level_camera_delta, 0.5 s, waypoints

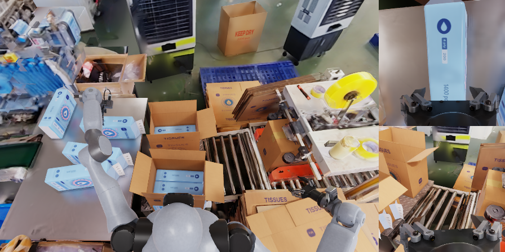R 534 1106 407, -38 58 72, 87 -3 49, 90. L -559 1092 819, -16 96 23, -2 23 -97, 88. Camera 1619, -1 82 57, 100 1 0

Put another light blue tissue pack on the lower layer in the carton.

L498524504500500500501
